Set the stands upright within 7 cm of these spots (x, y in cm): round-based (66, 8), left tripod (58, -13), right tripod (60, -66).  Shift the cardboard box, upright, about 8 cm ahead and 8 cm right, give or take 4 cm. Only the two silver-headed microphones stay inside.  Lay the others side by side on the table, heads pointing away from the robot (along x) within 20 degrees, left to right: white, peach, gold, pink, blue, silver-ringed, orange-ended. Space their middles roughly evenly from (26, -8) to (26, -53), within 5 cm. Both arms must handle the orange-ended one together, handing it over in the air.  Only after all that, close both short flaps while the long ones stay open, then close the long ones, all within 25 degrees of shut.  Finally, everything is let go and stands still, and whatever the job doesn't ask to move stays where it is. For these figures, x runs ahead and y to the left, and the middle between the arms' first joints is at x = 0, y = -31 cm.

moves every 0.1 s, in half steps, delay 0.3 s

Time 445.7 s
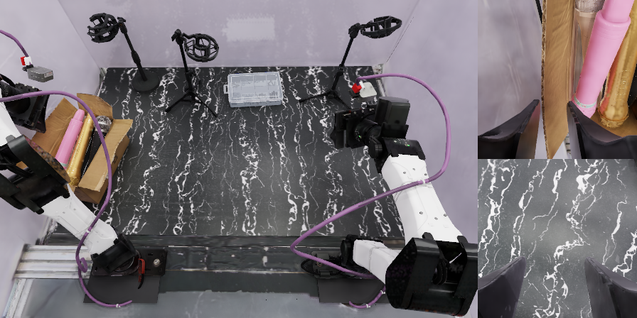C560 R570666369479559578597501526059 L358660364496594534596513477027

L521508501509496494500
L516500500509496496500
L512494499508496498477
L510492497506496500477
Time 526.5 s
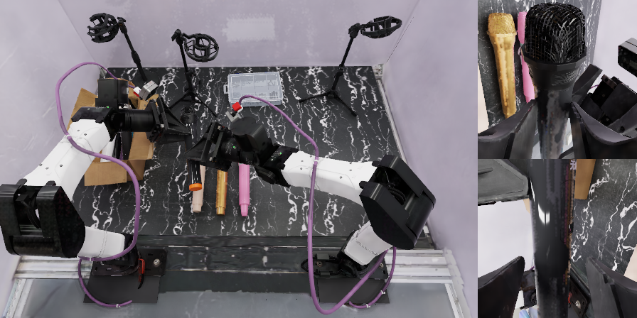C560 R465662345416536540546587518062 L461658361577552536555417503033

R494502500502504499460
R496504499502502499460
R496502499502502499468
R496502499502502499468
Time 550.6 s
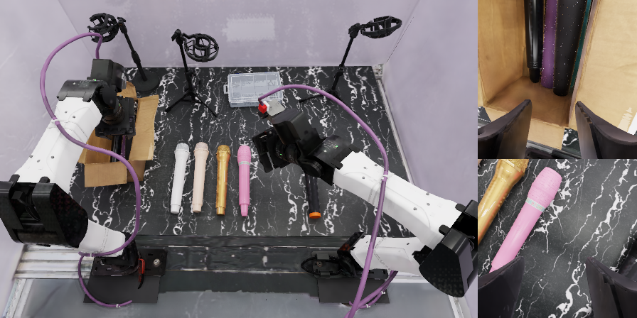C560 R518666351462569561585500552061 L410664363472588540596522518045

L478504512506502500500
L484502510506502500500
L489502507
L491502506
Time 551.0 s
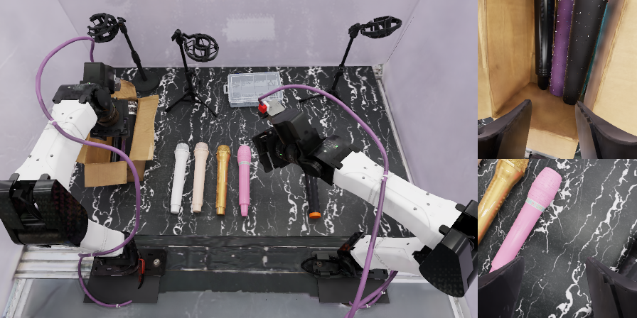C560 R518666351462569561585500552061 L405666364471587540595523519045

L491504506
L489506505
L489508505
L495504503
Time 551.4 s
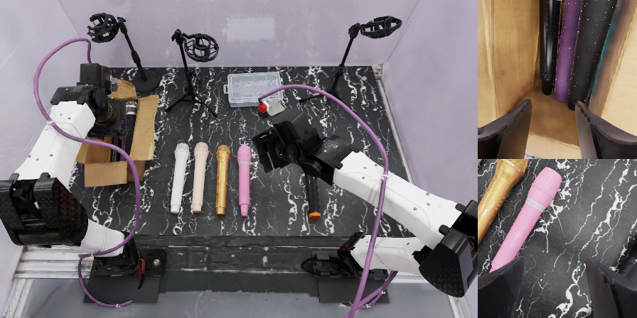C560 R518666351462569561585500552061 L403667365471586541595523519045

L499498504
L503498503
L502498501
hold
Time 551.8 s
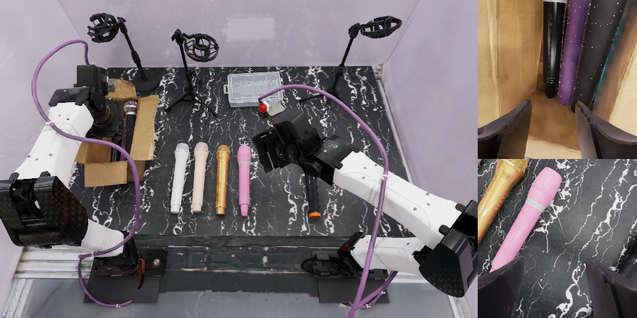C560 R518666351462569561585500552061 L402668365471586541595523519045

hold
L498504499501502498491
L493510498502504499491
L484530494502508499493
L478542493502512499500
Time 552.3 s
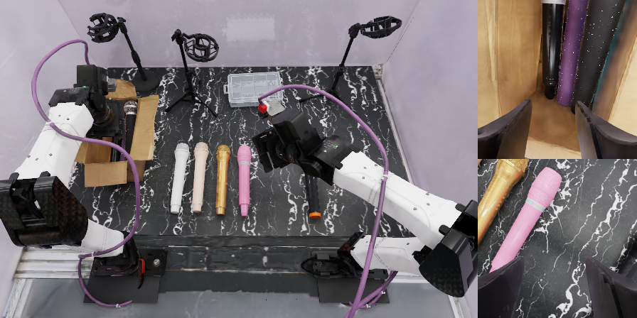C560 R518666351462569561585500552061 L402668366472586542596522519042

L476558496506510500500
L478562504508508500500
L482568511511506501500
L482568517513506501500
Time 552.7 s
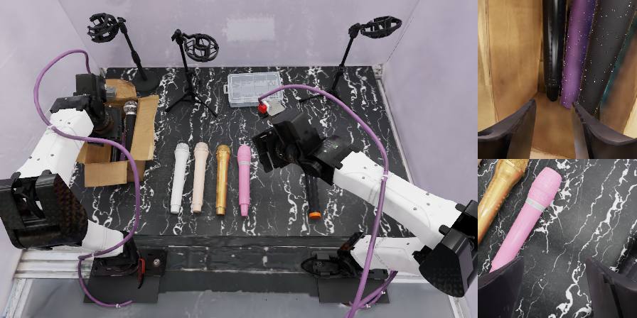C560 R518666351462569561585500552061 L398677362473588539596522516036

L480560520513504503500
L483554521511504501500
L485544522509502502500
L487538522508502500500
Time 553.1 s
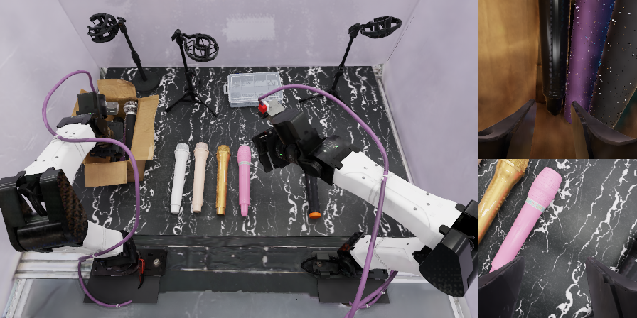C560 R518666351462569561585500552061 L396690360474588540597522514036

L492526517506502500500
L499524511
L500512508
L497506505
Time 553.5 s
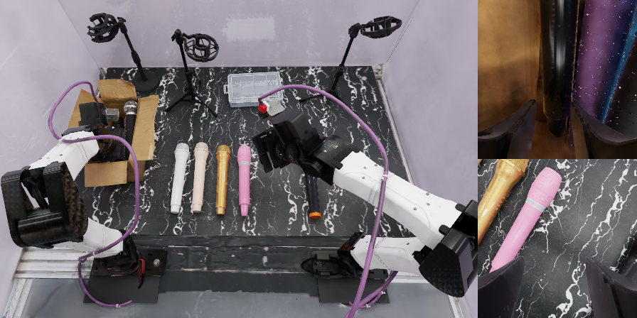C560 R518666351462569561585500552061 L393696362473586543596523515036

L492502502
L488500501
L485496500
L485492500
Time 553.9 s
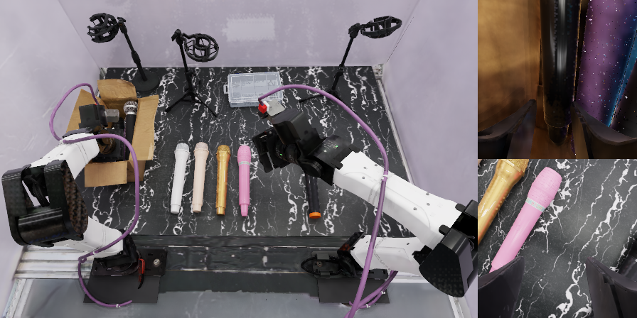C560 R518666351462569561585500552061 L393696363474586544597522514036

L484488500
L484484500
L484484500
L484484500499498504500
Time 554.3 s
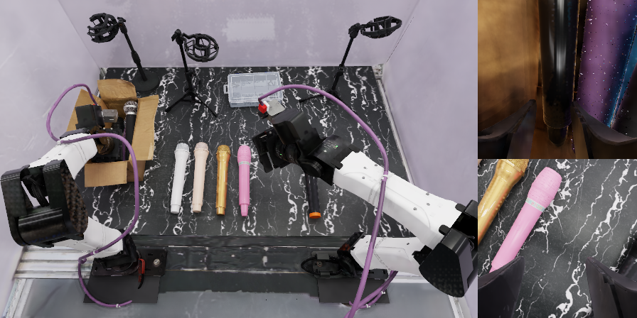C560 R518666351462569561585500552061 L392697363477586545597519513036

L490486501500498506500
L496488501500498506500
L501494502498498507500
L505498503498498507500
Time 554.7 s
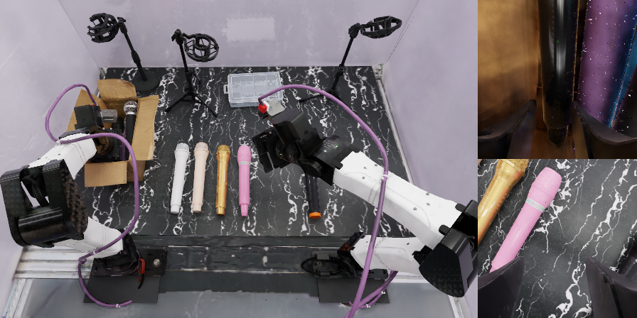C560 R518666351462569561585500552061 L392697363478587545597519513036

L501504502498496507500
L496510501499496504500
L496514501
L494520500
L496522499
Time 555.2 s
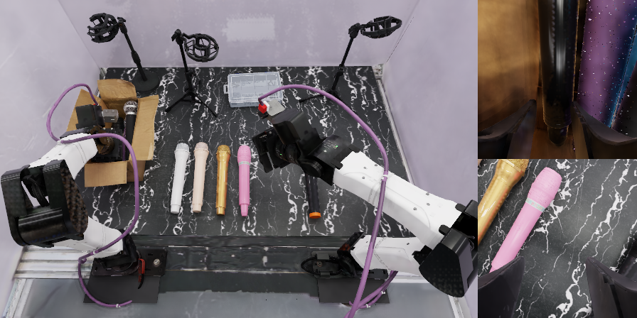C560 R518666351462569561585500552061 L392697363476586544597521512036

L496522499
L497520497
L497518497
L498516494
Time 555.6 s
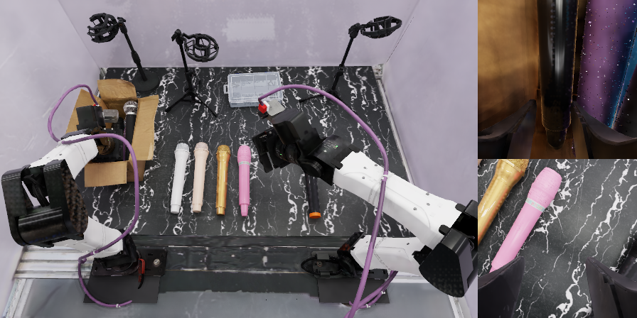C560 R518666351462569561585500552061 L392697363476585546597521513036

L498514494
L500514494
L500512494
L500510494
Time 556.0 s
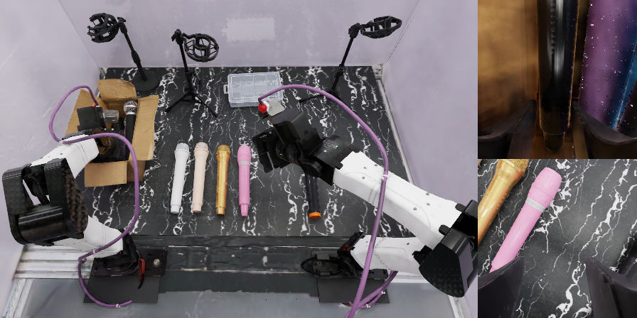C560 R518666351462569561585500552061 L392698364475585546597521513036

L502508493
L502506493
L505504495
L505504495
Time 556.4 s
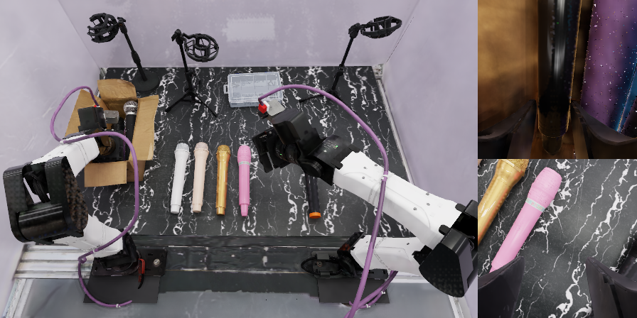C560 R518666351462569561585500552061 L391699364474585545597522514036

L505502495
L505502495
L503502495
L503502495
L503502495
L503502495
L503502495
L501502496
L503502495
L501502496
L503502495
L501502496
L503502495
R515498500500504500500 L501502496498500499465
R529498501500508500500 L501502498498500499465
R558498499500514500500 L499500498500500500469
R582496499500520500500 L500500500500500500469
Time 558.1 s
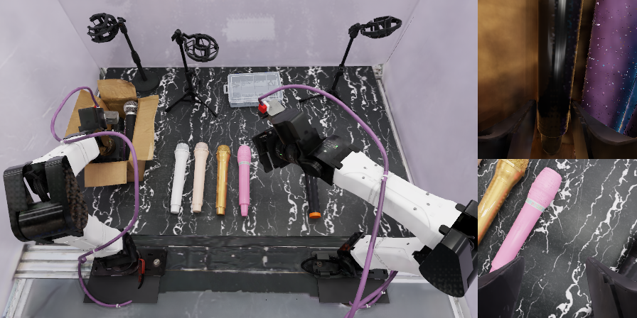C560 R518666351462569561585500552061 L392700363474586544597522514032

R588490496502522501500 L500500500500500500469
R591490493500522500500 L499498498
R592496488498520499500
R600504488495520497500 L500496500498500501490
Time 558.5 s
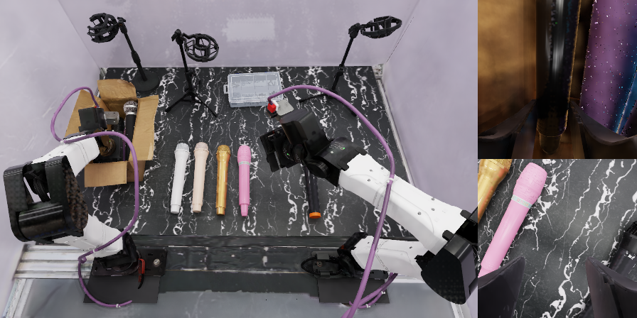C560 R526666352468568565590501544061 L392700363474586544597522514032

R601506484495520497500 L500486500492500500490
R598506480495518497500 L499474502485500500490
R594504481495516497500 L497464505481500499490
R592506482493516498500 L496452507477500500490
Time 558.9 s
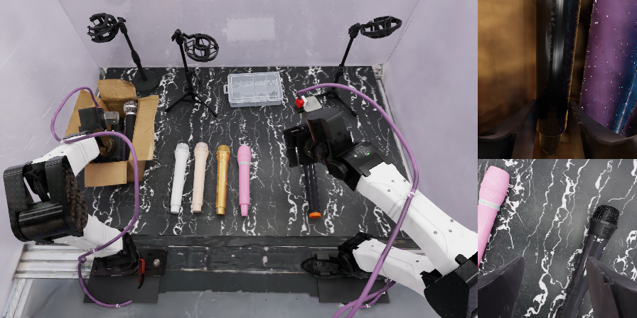C560 R541665353477567571595501530061 L392700363475586544597521514032

R592508482493514498500 L494442510477502500490
R588508481493514498500 L495436512478502502490
R586508480494512500500 L494432516480502501490
R584506480494512500500 L494428518480502503490
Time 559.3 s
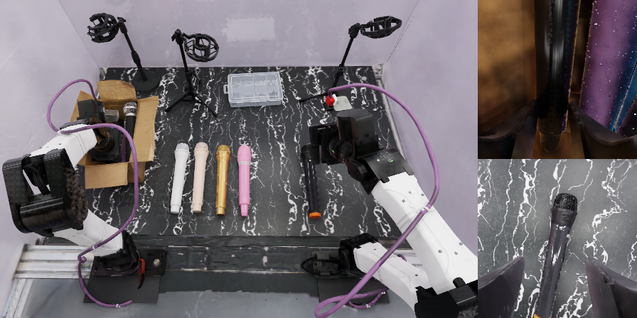C560 R557664354488567574599500515061 L392696362478592531597520512032

R582506482496512499500 L493426520482502503490
R580506483496510499500 L493418520489502505490
R579506485496510501500 L493412520495502505490
R565504487496508501500 L492416519502502506490
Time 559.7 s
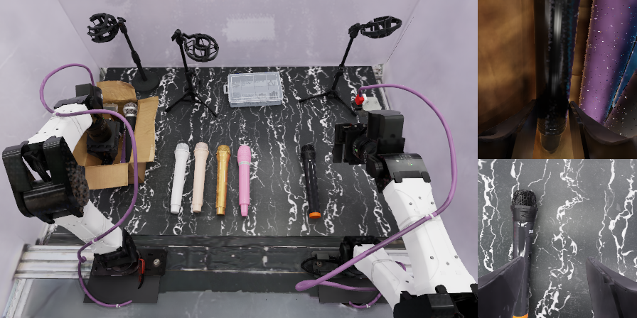C560 R573664353499567574600500501061 L392689362480597515598519508032

R547504490497504503500 L492410519510502508490
R530504494497498503500 L492408517519502508490
R515500496 L491422519521502509490
R505496497499494502500 L489418521536502511490
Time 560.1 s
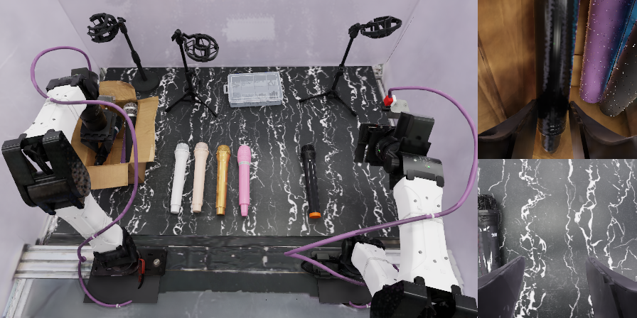C560 R587665352508568573599499489061 L392679362481598509598519506032

R494492500501492502500 L491412521546500511490
R489490499501492502500 L490410523553500513490
R491492498501494502500 L490420525553502511490
R491490498501494502500 L488436534549502512490
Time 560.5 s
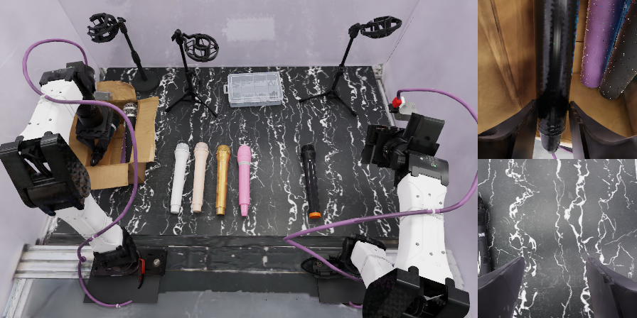C560 R590666351508568572599500489061 L393673360480597511598519507032

R491492498 L487448538546502511490
R494492500 L486450541544502509490
R498492499 L484446541544502509490
R498496501 L483448544542500510490
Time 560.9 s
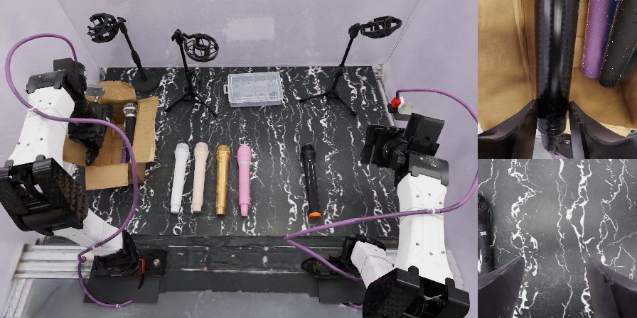C560 R589666351507569572600500491061 L393666357478595523597521509032

R500498500 L483448544542500510490
L484448541542502510490
L486450541539502508490
L485450543537502509490
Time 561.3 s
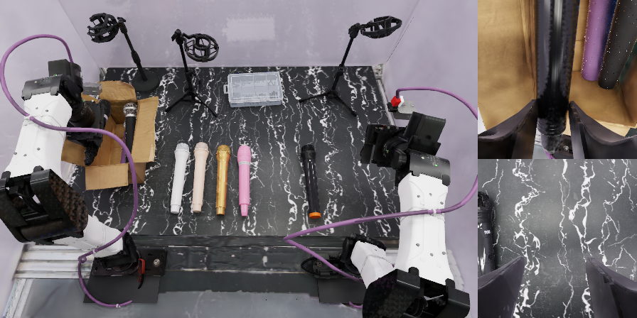C560 R588665351505568573600501492061 L393664357477593529597521511032

L485454545534502510490
L485460543531502508490
L485460543529502509490
L484460541529502509490
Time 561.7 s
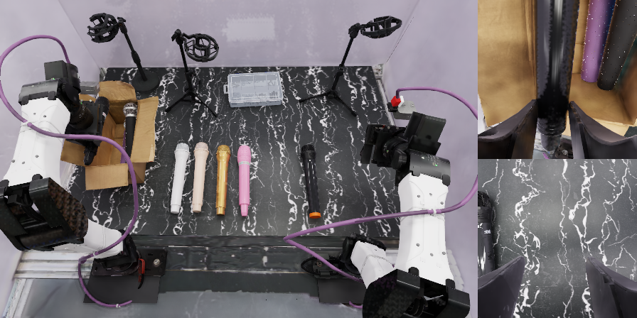C560 R588665351505568573600501492061 L394663357477592533597520512032

L485462539527502507490
L487468537524502506490
L492478531518500506490
L495486526511500503490
